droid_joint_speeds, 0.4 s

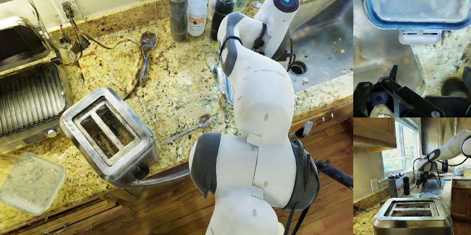R joints -27 53 -4 -64 12 134 -24, 739 -408 84, 30 -6 -95, 23 97 1, 88. Camera 216 6 883, 37 -10 -92, -26 -97 0

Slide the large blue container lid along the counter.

[-0.03, 0.16, 0.03, 0.04, 0.02, 0.12, -0.07, 0.00]
